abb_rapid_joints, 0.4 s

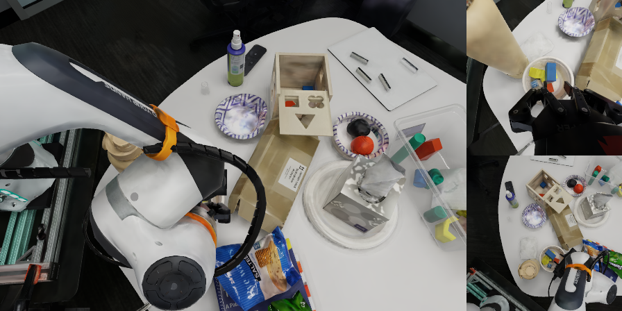R joints -53 18 25 -137 28 134 43, 416 -116 95, -1 53 -85, 100 -7 -5, 48. Camera 479 -322 739, 3 45 -89, 100 -7 0
MoveAbsJ [-53.2,18.4,25.0,-136.7,28.4,133.6,42.9], vmax, fine, tool0;
g_MoveTo 47.6;

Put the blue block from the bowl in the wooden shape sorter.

MoveAbsJ [-52.1,20.4,25.8,-138.1,29.3,137.0,43.6], vmax, fine, tool0;
g_MoveTo 48.0;
